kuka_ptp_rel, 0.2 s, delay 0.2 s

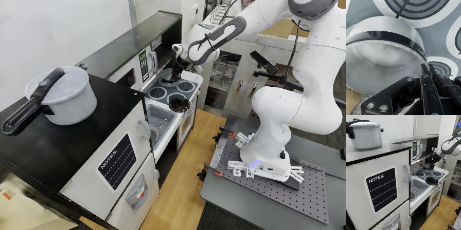R joints 88 -34 -114 -132 -19 159 -52, 561 -193 61, 39 23 -89, -54 84 -2, 5. Camera 181 531 691, 30 -59 -75, -89 -46 0

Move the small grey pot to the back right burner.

PTP_REL {A1 -0.27, A2 -0.38, A3 0.24, A4 0.11, A5 -0.92, A6 -0.27, A7 0.70}
GRIP(25.7)
